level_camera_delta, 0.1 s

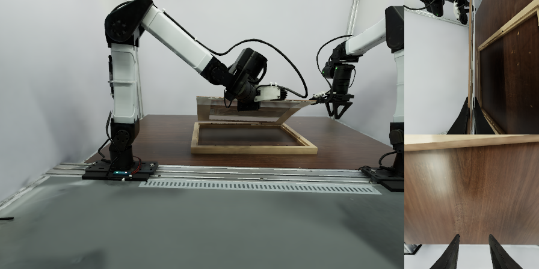R 550 200 870, 0 100 0, 6 0 100, 48. L 184 120 741, 49 34 80, -4 93 -37, 8. Camera 303, 0 31 95, 100 0 0

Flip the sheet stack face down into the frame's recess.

R500500500500500500501 L500535499499500499492
